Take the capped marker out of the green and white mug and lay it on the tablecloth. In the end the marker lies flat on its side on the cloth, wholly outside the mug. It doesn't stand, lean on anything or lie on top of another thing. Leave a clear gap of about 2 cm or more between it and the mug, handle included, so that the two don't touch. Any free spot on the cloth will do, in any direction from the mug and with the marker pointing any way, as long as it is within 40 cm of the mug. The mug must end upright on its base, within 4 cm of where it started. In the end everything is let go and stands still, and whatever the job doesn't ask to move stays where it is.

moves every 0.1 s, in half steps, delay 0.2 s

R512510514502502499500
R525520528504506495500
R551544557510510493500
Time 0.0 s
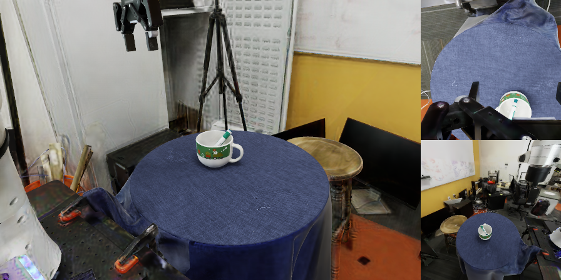C528 R460532411506599489432512572089e396445316

R575564581512516489500
R596586597513522486460
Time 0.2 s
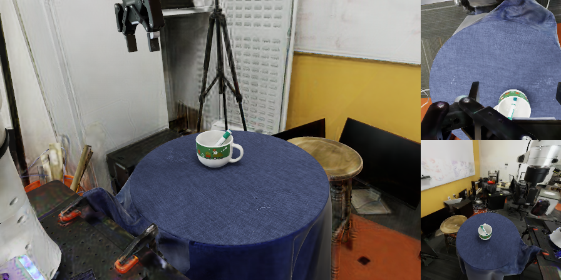C528 R462534414507599491432511573089e398444319

R609600608515524486460
R611608616514526484460
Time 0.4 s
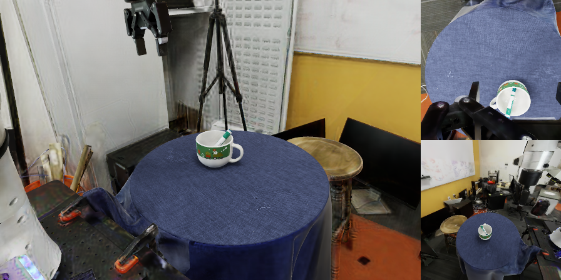C528 R466537419509599495435510575087e400443322

R611610621515526486465
R606616621515526486475
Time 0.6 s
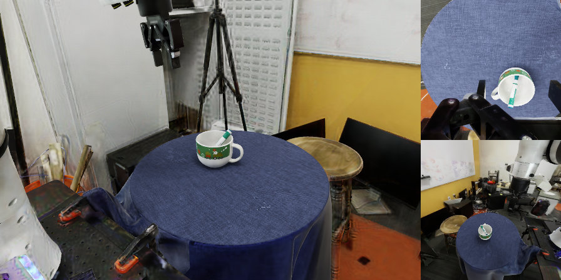C528 R473545426513599499440509579070e406442329

R604620620517524485485
R596630610517524485495
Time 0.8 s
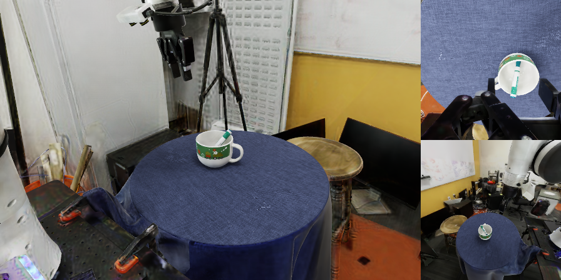C528 R481553434517599502445508583050e413442338

R588638603518524486500
R569632582517522489500
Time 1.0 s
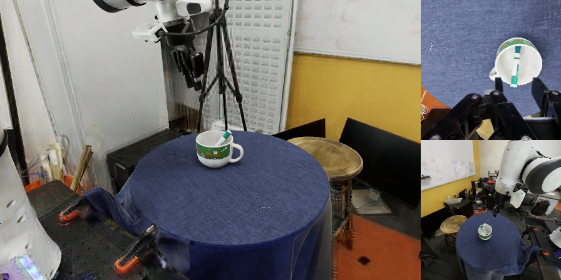C528 R490564443522597506451506587041e424444349

R558624565515520490500
R541596544513516491500
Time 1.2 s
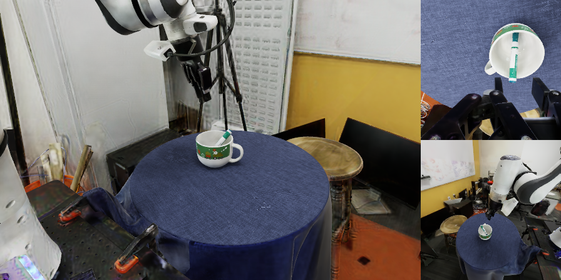C528 R493572448525597508455505589041e430447355

R527570531510512493500
R516536523506508495500
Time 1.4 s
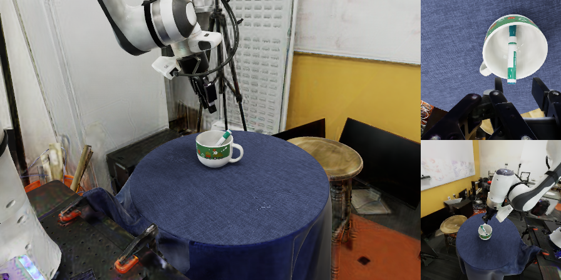C528 R497582451527596510459502591041e436451362

R513512516504506495500
R511496512504504495500
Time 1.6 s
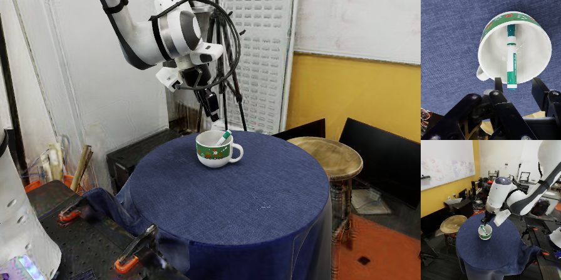C528 R498589453528595511462501592041e440454366

R511492508
R510494506
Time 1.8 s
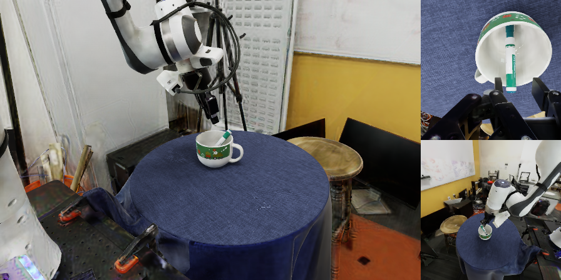C528 R498589454529595511463500593041e441454367

R509494504
R506496504
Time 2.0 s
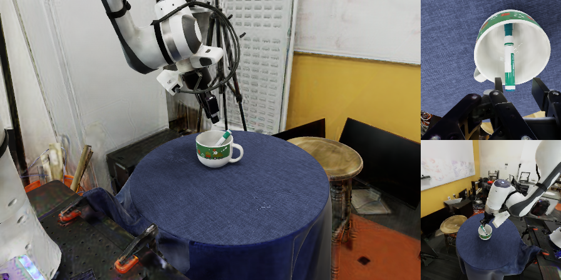C528 R498589454529595512463500593041e440454367

R504498503
hold
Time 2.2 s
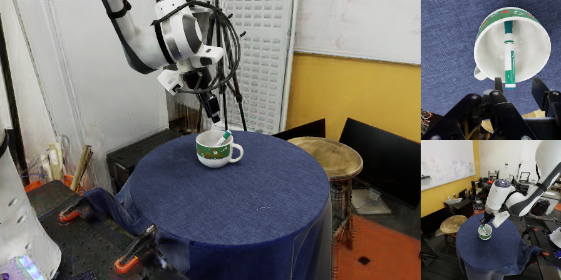C528 R499588454530595512463500593041e440454367

hold
hold
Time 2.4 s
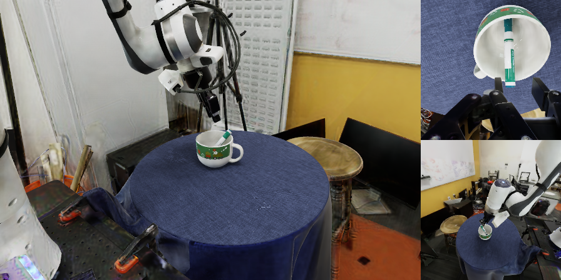C528 R499588455531594512463500593041e440454367

R500520500
R498538501500496500500
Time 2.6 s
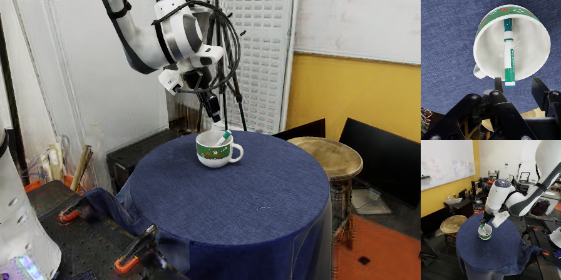C528 R499588455531594512464500593041e440454367

R501568502501494497500
R503586505501494497500
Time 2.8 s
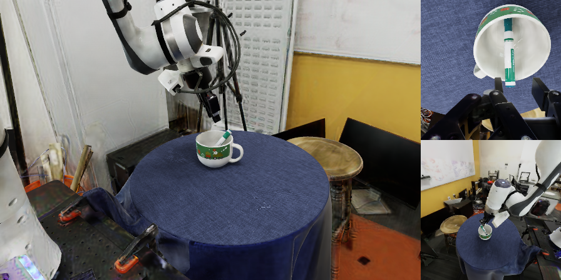C528 R499589455531594512463500593041e441455368

R505576504
R510570511
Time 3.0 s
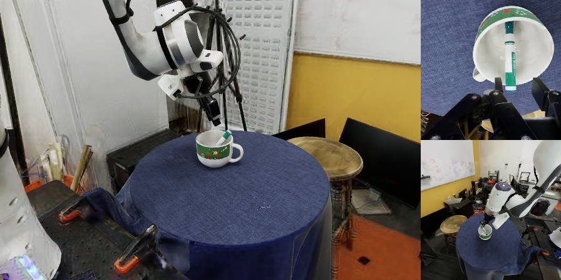C528 R499594454532594513461500592041e442457371

R514560515
R517552516
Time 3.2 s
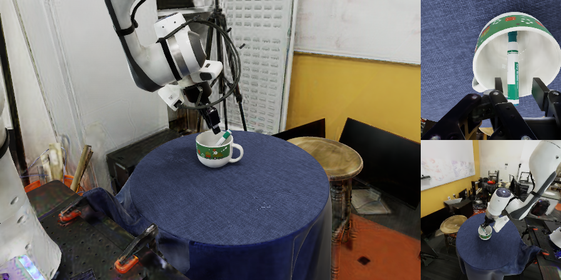C528 R499599454532594513461500592041e443459373

R515542512
R513536512
